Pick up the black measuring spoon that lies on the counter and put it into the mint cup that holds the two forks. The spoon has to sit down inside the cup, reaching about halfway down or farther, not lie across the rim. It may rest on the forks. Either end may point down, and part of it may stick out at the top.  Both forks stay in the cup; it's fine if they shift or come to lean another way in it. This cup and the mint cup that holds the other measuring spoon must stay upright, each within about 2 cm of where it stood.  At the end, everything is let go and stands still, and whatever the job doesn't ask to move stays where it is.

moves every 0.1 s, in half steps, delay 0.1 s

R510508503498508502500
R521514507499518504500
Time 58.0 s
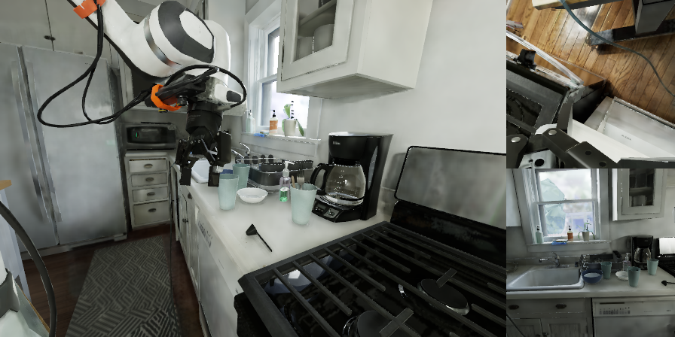C513 R472537341498594467422519559087e400428281

R534524512497532506500
R545530519497544510500
R551532524497552512500
R554534528498556514500
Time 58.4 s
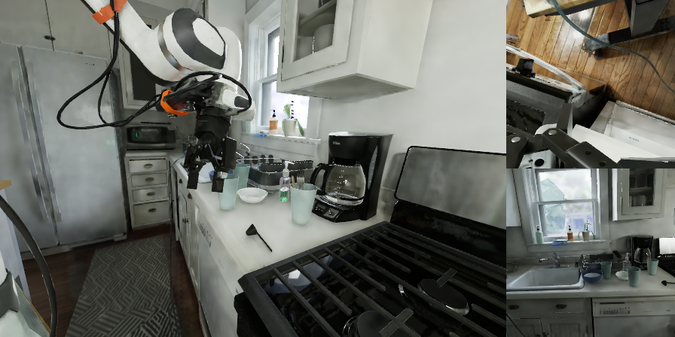C513 R475540341491594467429518569087e405427286

R554532528496558515492
R552530528496560517492
R548526526496560517490
R543522523496560517500
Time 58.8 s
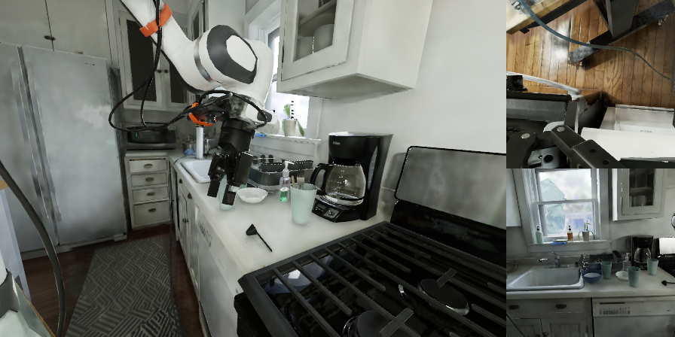C513 R483546344477593471450514585079e416427296

R541518521496560519493
R539516521498560518500
R539514521500558518492
R539514519500558518500
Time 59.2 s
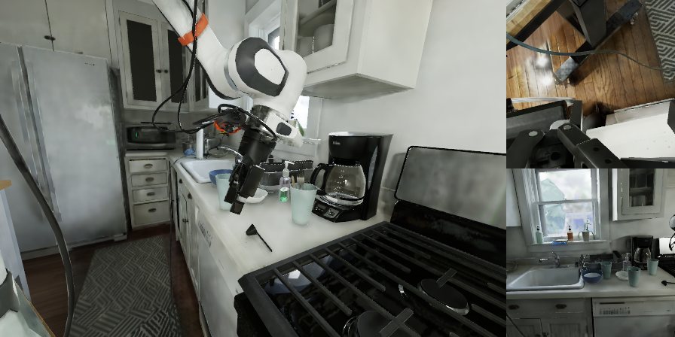C513 R489550346463591481475510596072e426429303

R537514520500558518493
R535514520500558518500
R535516520502558518493
R535516520502558516500
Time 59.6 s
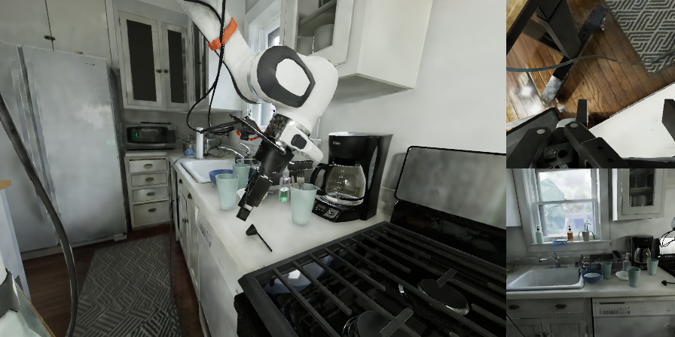C513 R494553349454588494502507600064e433431307

R537516520504558516493
R537516522506558515500
R539518521506560515494
R541520521508560513500
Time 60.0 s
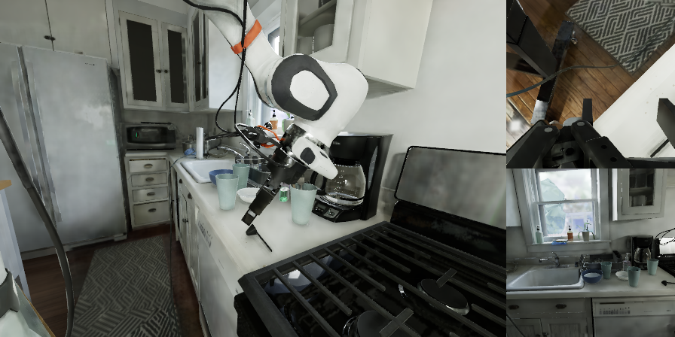C513 R499556351448585511529505596057e439433308

R543524521507560511500
R545526521507558509500
R545528521507558509500
R543530521509558509500
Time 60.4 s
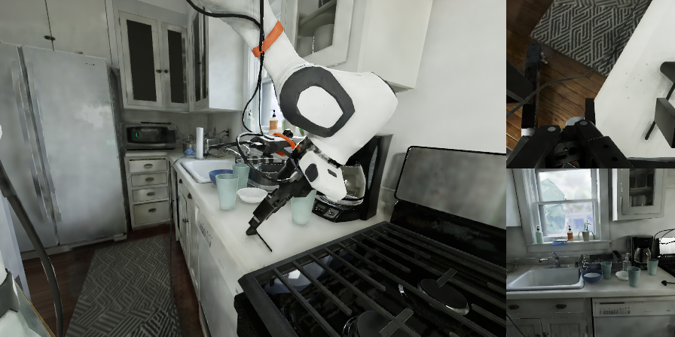C513 R505559353450581530554502584053e443435308

R541534519509558509500
R536534516509554507500
R528530511507544507500
R521524509505536505500
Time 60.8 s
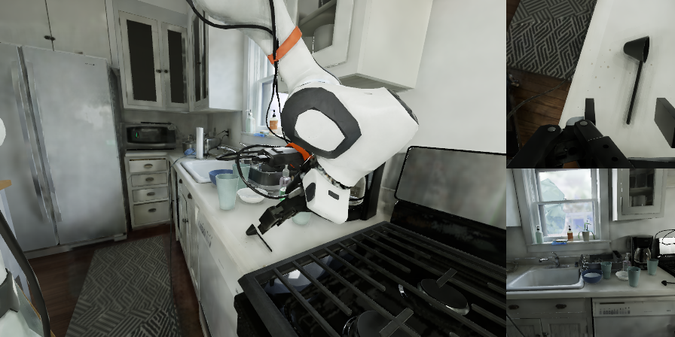C513 R511564356457578547574500567053e447437309

R517518508503530506500
R513516508502526504500
R511514507502524504500
R511514505502522504500
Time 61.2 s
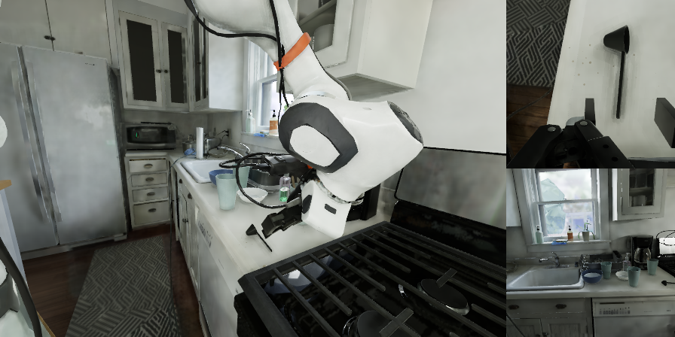C513 R514567357463576553582500558053e449439309

R511514505502522504500
R511514505502520504500
R506510503502516504500
R502506502500512502500
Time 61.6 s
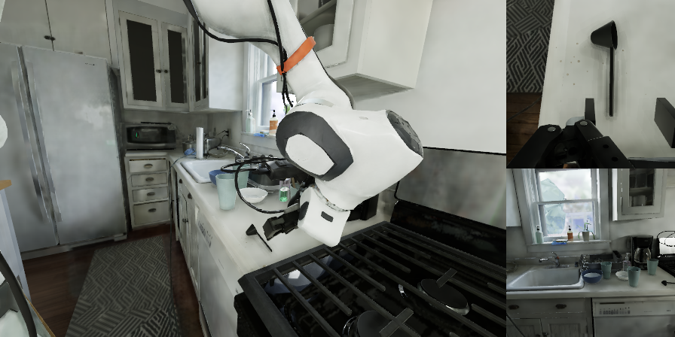C513 R516570358466575557586499551053e450439309

R500502502500508502500
R500500502500506502500
R498498502500506502500
R498498502500506502500
R498498502500506502500
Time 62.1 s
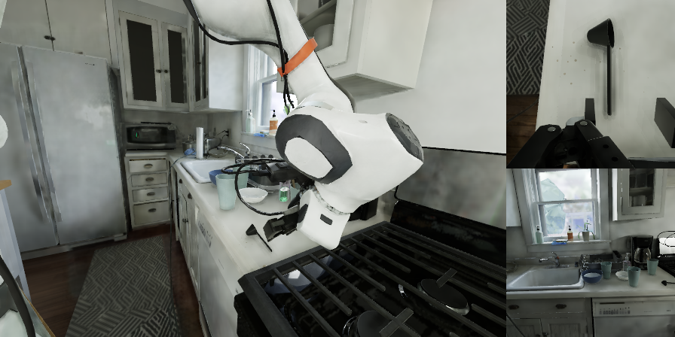C513 R516570358467575558587499549053e450439309

hold
hold
hold
hold
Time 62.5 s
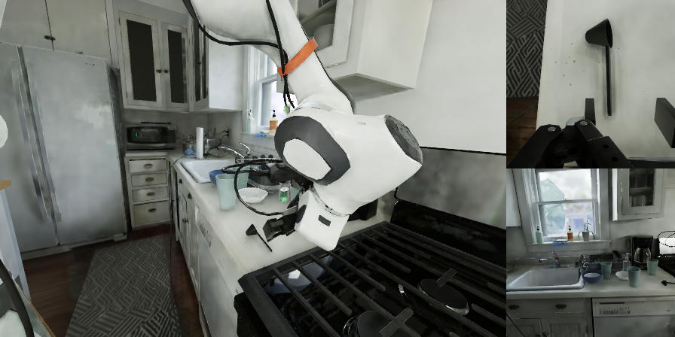C513 R516570358468574559588500548053e450439309

R498496500
R487510510500500500480
R478522519500502500480
R473530524500502500483
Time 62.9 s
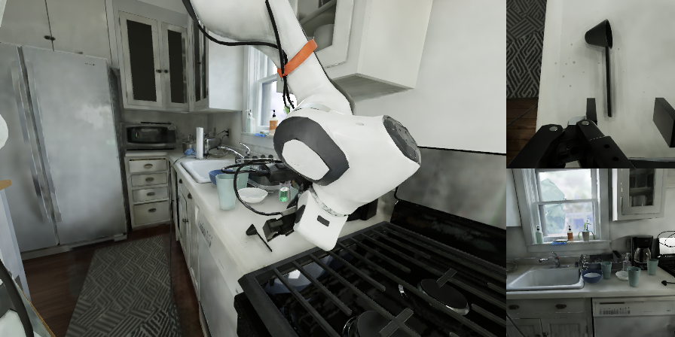C513 R516571359468574559588500547047e450439309

R478536519500500498484
R485536512500498498492
R493534507500498498493
R497534504
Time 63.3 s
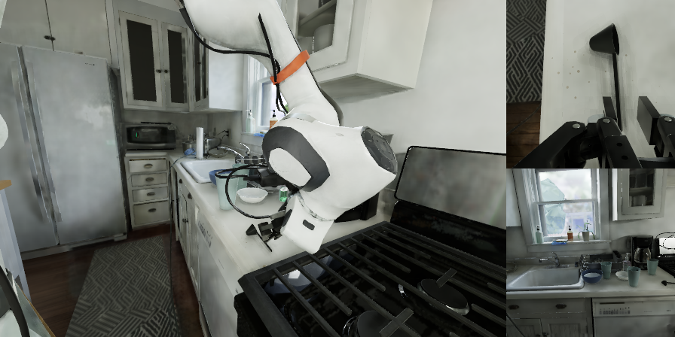C513 R512574361469574559589502545025e450440310

R499534504501494496500
R500534504501494496500
R500534504501494496500
R500530504501494496500
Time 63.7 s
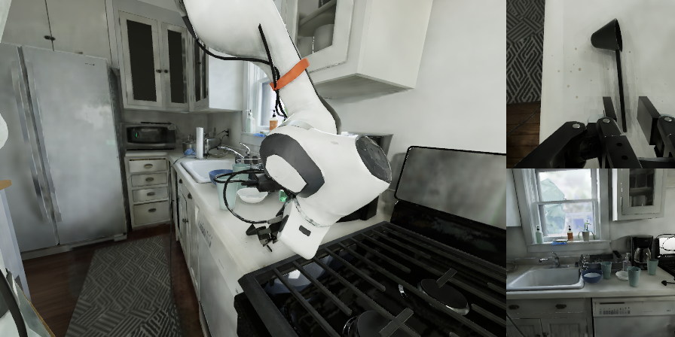C513 R511577362469574560590502544026e451440311

R502528504501494496500
R502522502501494496500
R504518501501494496500
R504516501501494496500
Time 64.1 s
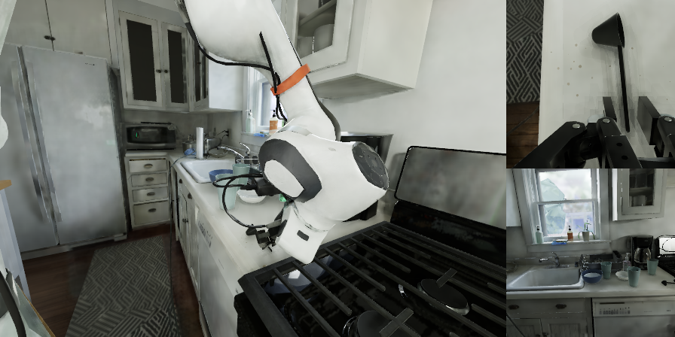C513 R511579362470574560590502544026e452441312

R504514503501494496500
R504514503501494496500
R504514501501494496500
R504512501502494498500
R504510501
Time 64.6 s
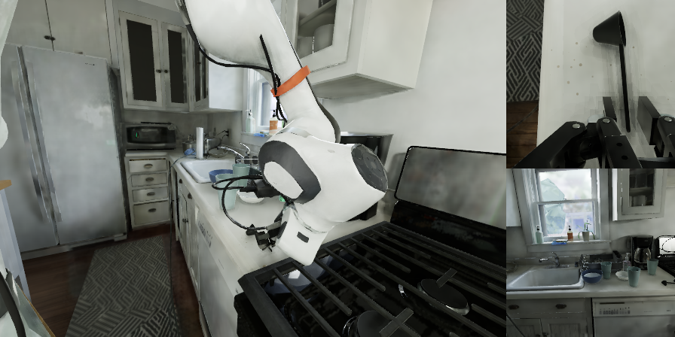C513 R511580362470574560589501545026e453442312

R506506501
R508500501
R506498501
R502496500
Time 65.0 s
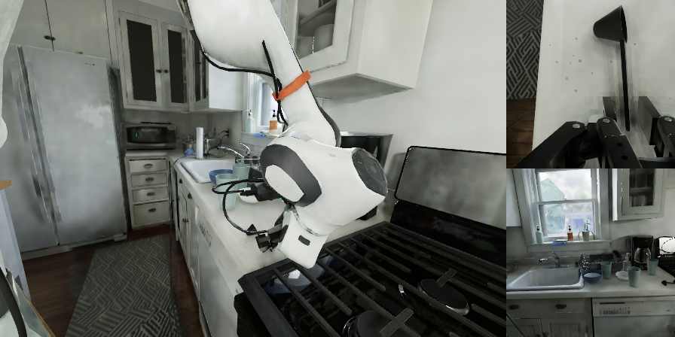C513 R511582362469575559589500546026e454443313

hold
R496496500
R496496500
R496496500
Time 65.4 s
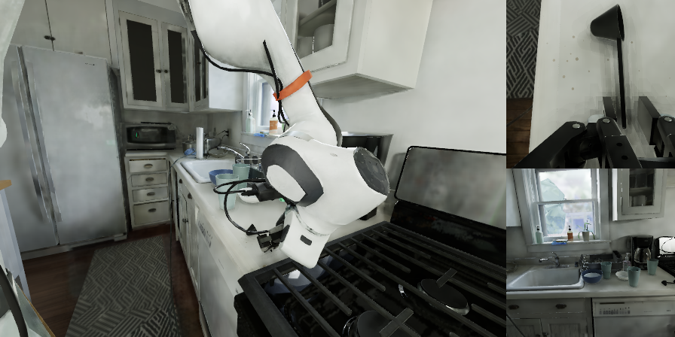C513 R512582362469575559589500546026e454443313

R498498500
hold
hold
hold
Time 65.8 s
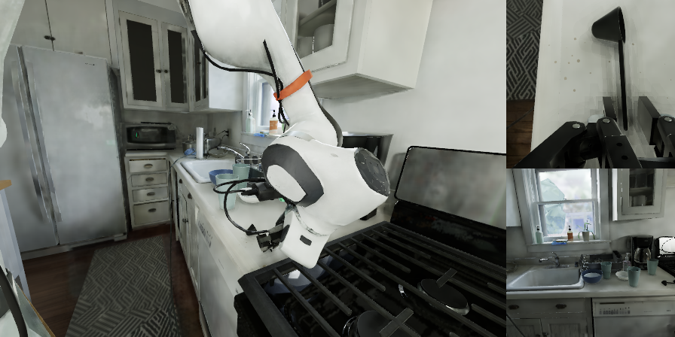C513 R512581362469574559589500546026e454443313

R500498500500500500474
R500500500500500500474
R500500500500500500476
R500500500500500500486
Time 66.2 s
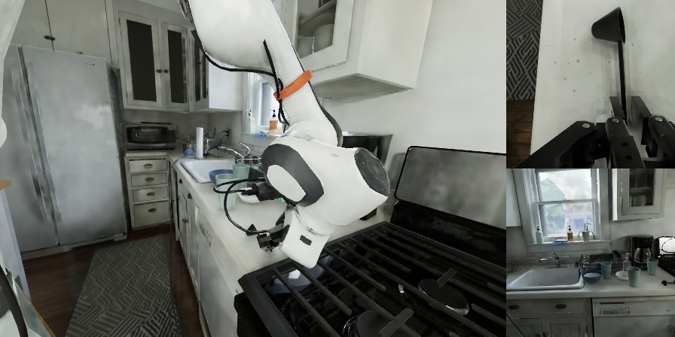C513 R512581362469574559589500547010e454443313

R500500500500500500495
R500500500500500500495
R500500500500500500495
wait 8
R500480500
R500458500498498500495
R502438502494484497495
R500422498489472495495
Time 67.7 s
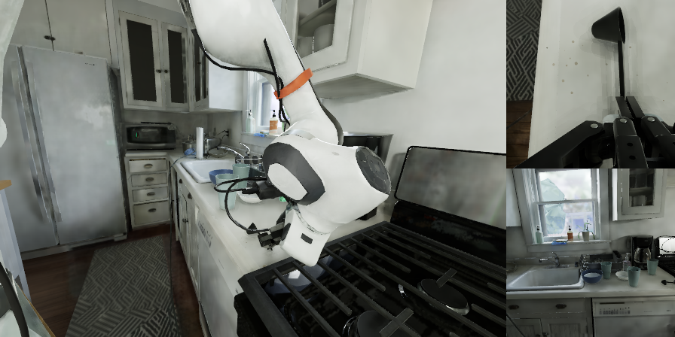C513 R512580363468574559588499548004e453442313

R502416500483462492495
R504416501481456490495
R504422503478454487495
R506428503478454485495
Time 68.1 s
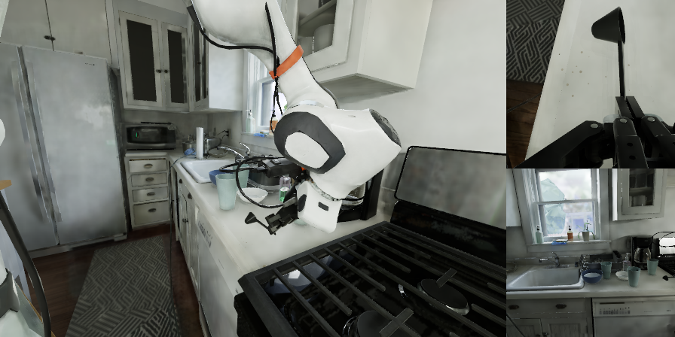C513 R513569363461578548577498564004e449440312

R510434503480454482495
R512438503480454482495
R514440502479454480495
R517442504481454478495
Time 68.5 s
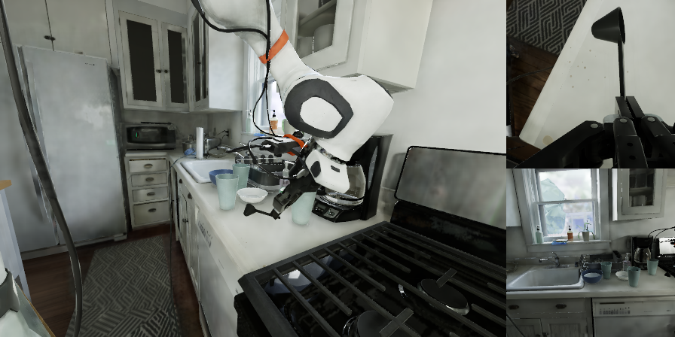C513 R515559365459585532559498581004e446438313

R519444508483454476495
R519444510485452474495
R520446512486450471495
R520446514488450471495
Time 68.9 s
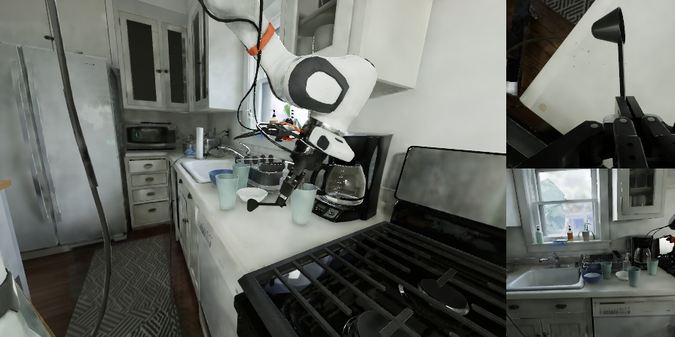C513 R519552367464592516539500592004e444437314

R522446513490450469495
R524448515492452467495
R528450517496452464495
R531452520497452462495
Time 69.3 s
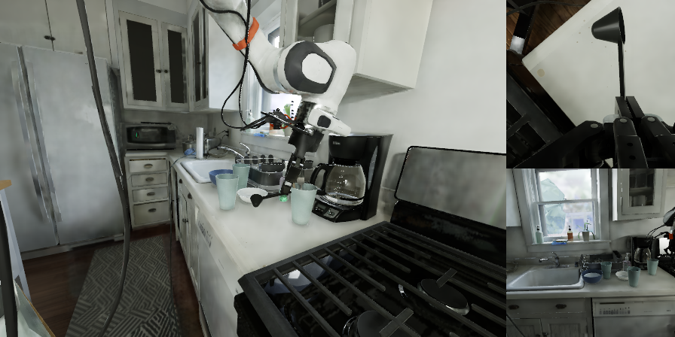C513 R522545369475597504517501599004e440436314

R531454524499452460495
R529456527501454460495
R527458527505454459495
R523460525505454459495
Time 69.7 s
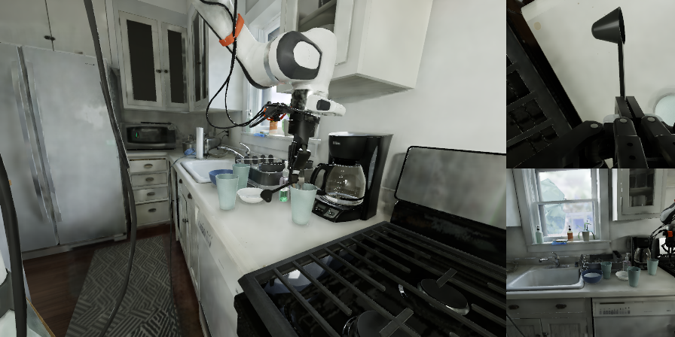C513 R528539374492600499495500600004e437434313

R521460526507456457495
R520460528509456457495
R518462532513456456495
R518462534515456456495
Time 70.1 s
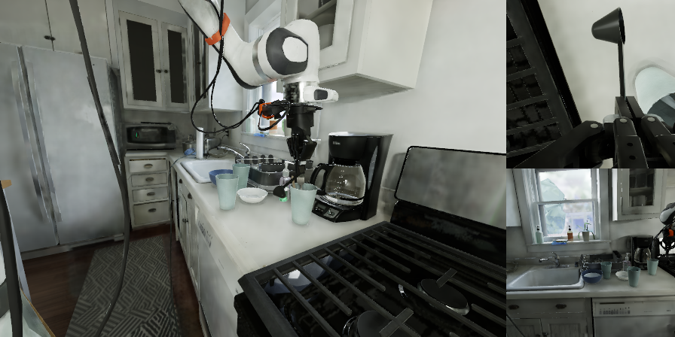C513 R534533379511599503476500597004e433432311

R517464536515458456495
R517464538517460456495
R516464544519460455495
R514464549521462455495
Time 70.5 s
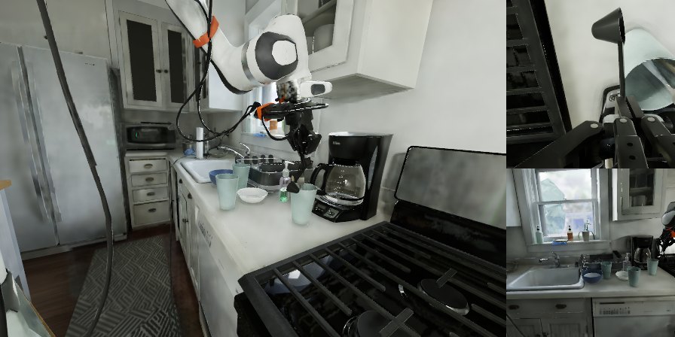C513 R539529385530594515459498591004e430430309

R511468553521464457495
R507472554519468461495
R500478546516472470495
R495484545515478476495
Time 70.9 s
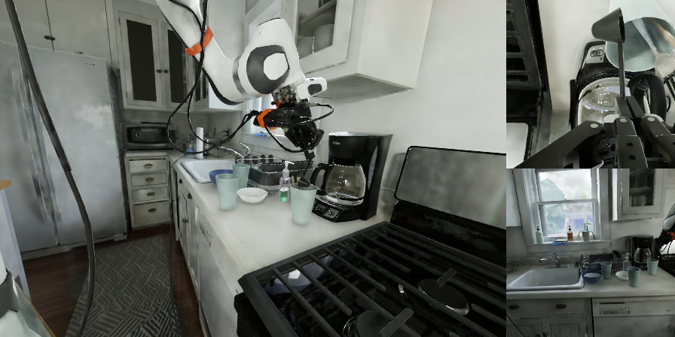C513 R544525392545584530445499584004e429430308

R497488541514482480495
R497492539512486482495
R496494533510488485495
R495496529508488485495
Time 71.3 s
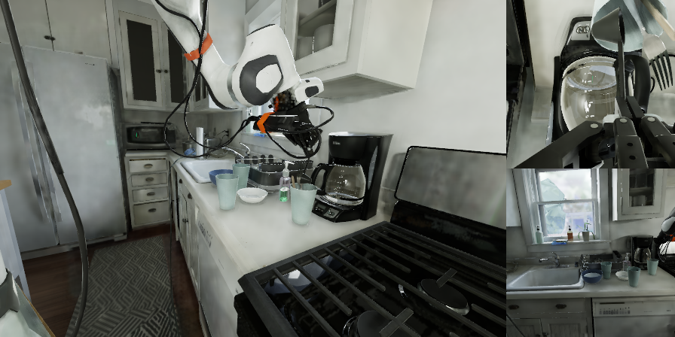C513 R544523398549578538440499580004e430431309

R495496527508488485495
R497494525508490485495
R498494520506490487495
R500494514505492489495
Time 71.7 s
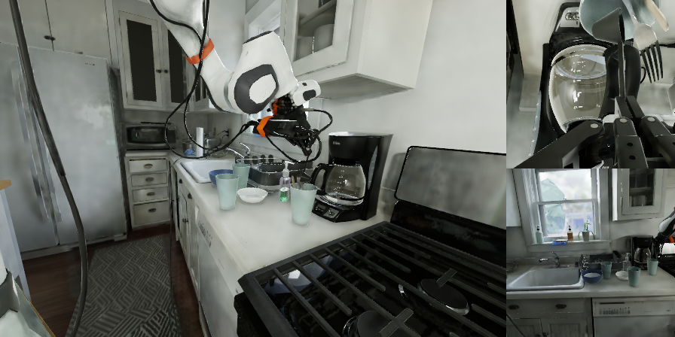C513 R544523402551575543437498577004e431431311

R499494508503494492495
R499494504501496492495
R498492502501496492495
R498494502501498492495
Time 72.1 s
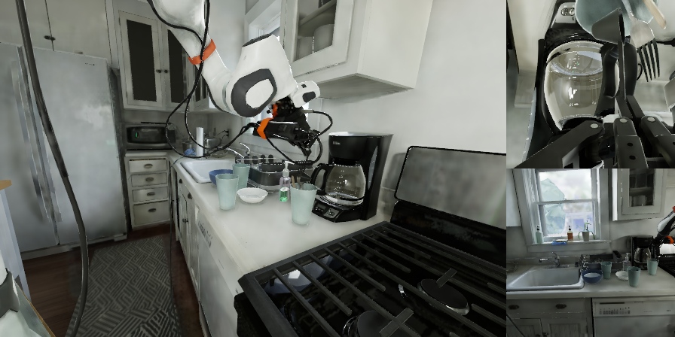C513 R544523402551573545436498576004e431432312

R498494502501498494495
R496496502
R494498503
hold
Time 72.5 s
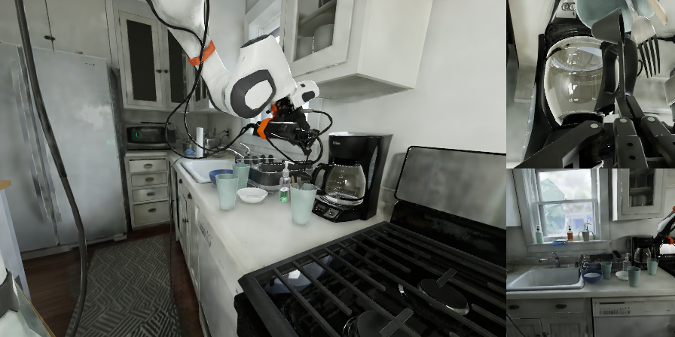C513 R544523403552572546435499576004e431432312

hold
hold
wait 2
R500528498
R500558498
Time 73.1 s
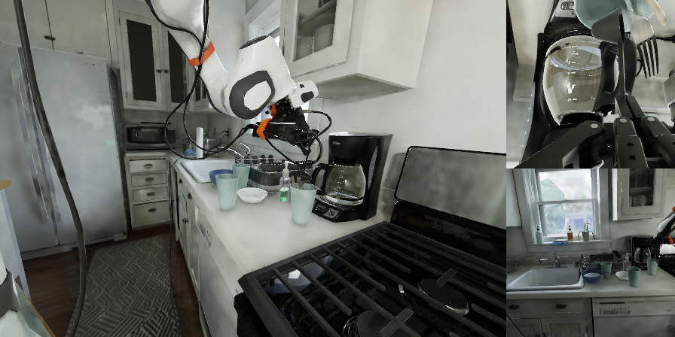C513 R544523403553572546435499576004e431432312

R502586498
R506578499
R510580503
R511574505
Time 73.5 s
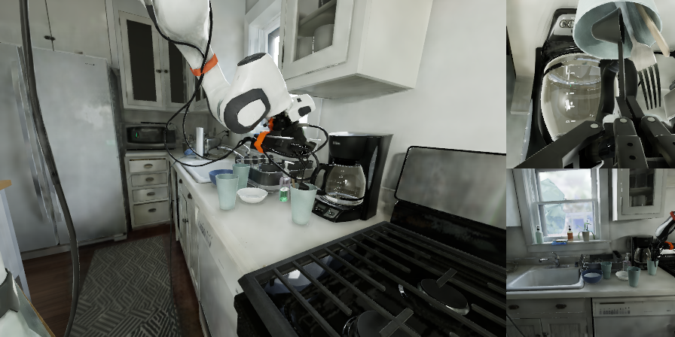C513 R543533402552572546434500575004e435434314

R509570505
R509564505
R507554505
R507536505
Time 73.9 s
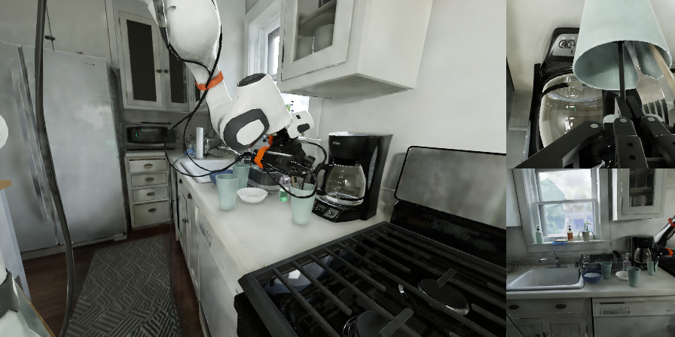C513 R543543402553572546435500576004e442437316

R507528507
R507524507
R507522507
R507524507
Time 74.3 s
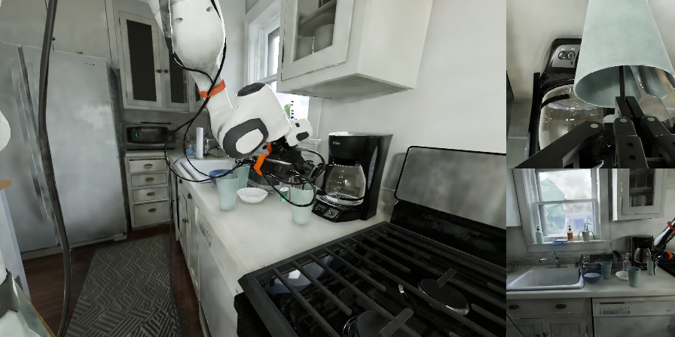C513 R543547402553572545435500576004e445439318

R509524507
R509524507
R509522507
R509516509
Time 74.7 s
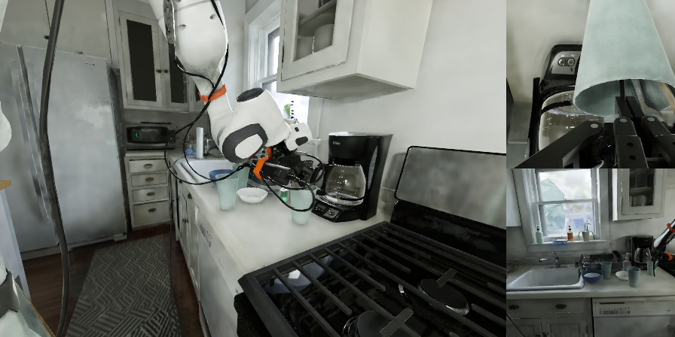C513 R543550402553572545435500576004e446440318

R509510509
R509506509
R509504509
R509504509
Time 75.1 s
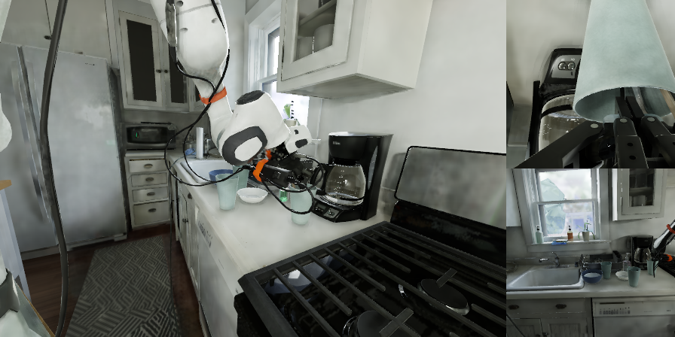C513 R543551402553572545435500576004e447441319

R509504509
R509502509
R505502507
R503500506
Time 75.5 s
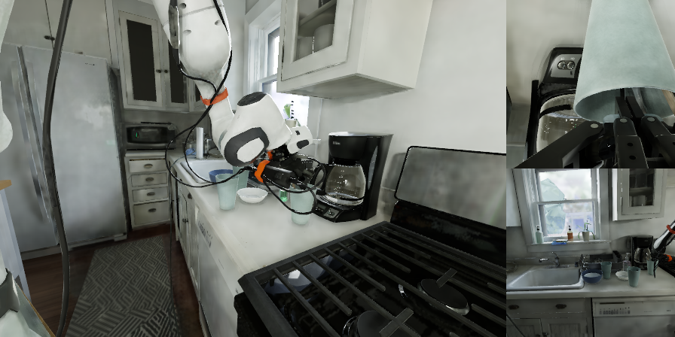C513 R544552403553572546434500576004e448441319

hold
hold
hold
hold
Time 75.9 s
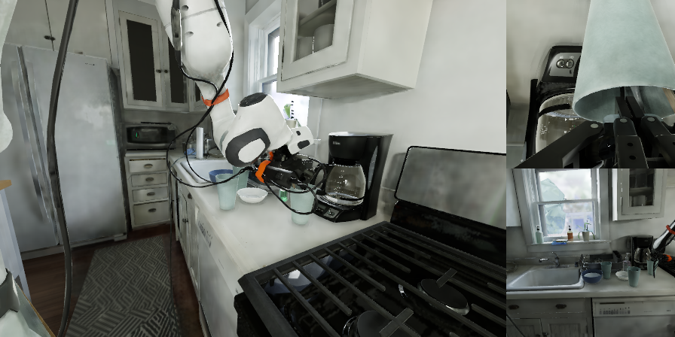C513 R544552403553572546434500575004e449442319

hold
hold
hold
hold
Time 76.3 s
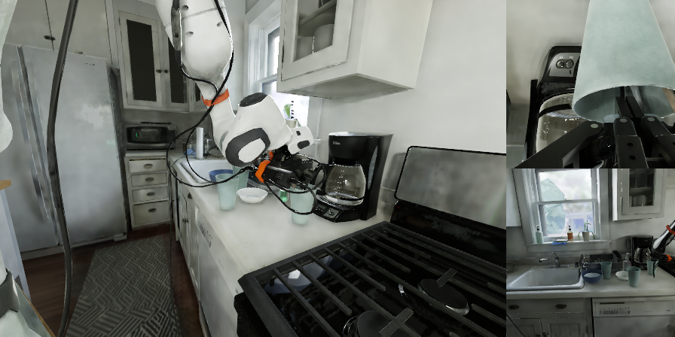C513 R544552403553572546435499576004e449442319

hold
hold
R498500498498498500514
R498500498498498500509
R498500498498500500508
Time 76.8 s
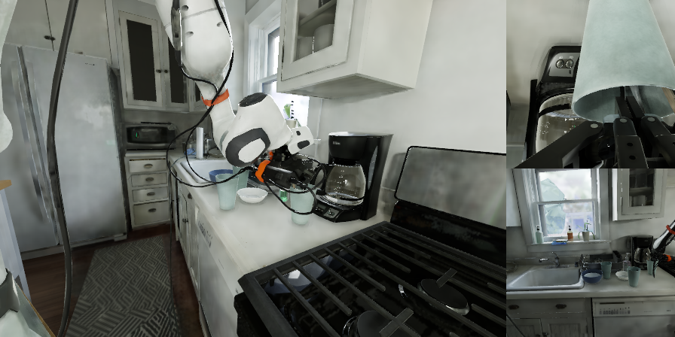C513 R544552404553572546435499576009e449442319

hold
hold
R500500496
R500498496
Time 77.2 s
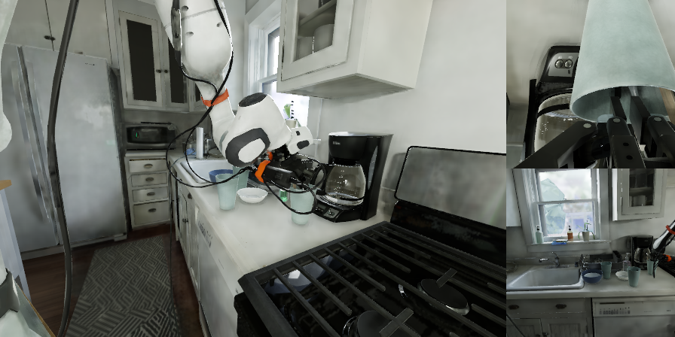C513 R544552404553572546434500576013e449442319

R500498496
hold
hold
R493478495
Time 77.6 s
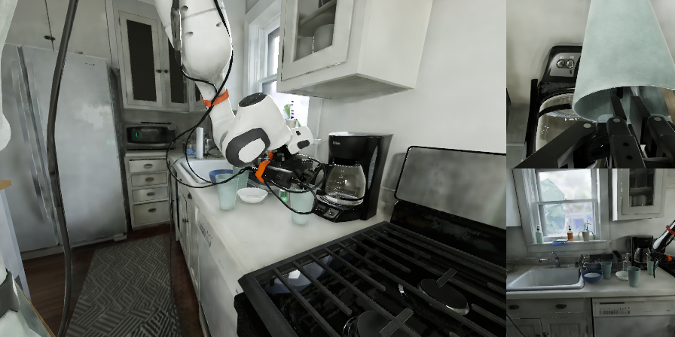C513 R544552403553572546435500576013e448441319

R489456491
R484430488500500500515
R477410481500500500515
R471402475500500500537
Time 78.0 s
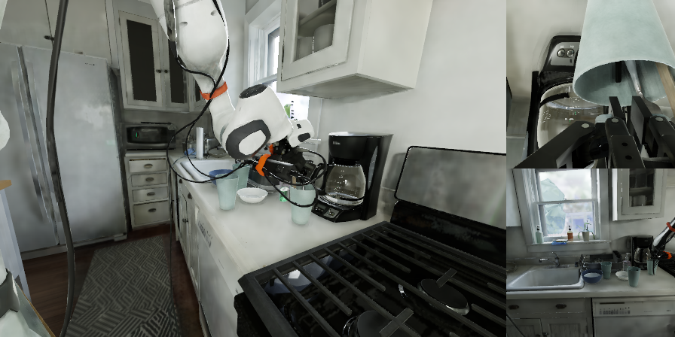C513 R544546404553571546435500576019e444439318

R466400472498500500529
R471432475498500500524
R475464481498500502519
R482494486498500502511
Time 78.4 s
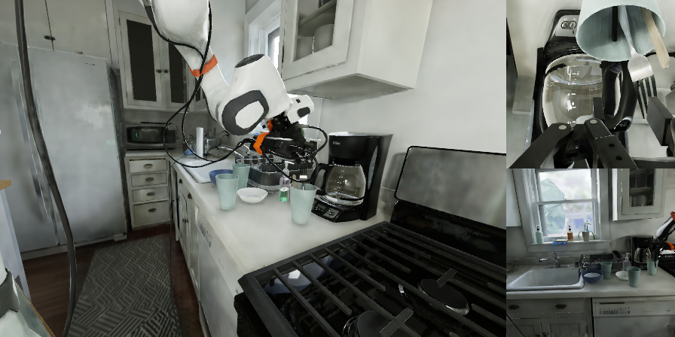C513 R542531401553571546435500576046e434433313

R489512489
R495516493
R495512495
R498508498
